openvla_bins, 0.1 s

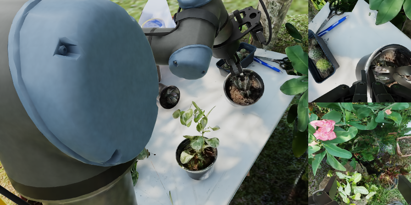R 535 -47 281, 39 25 89, 90 8 -42, 88. L 227 -90 826, 49 40 78, 17 83 -54, 5. Camera 713, -24 -67 -71

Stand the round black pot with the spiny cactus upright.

128 128 128 128 128 128 255 128 129 130 115 131 128 0
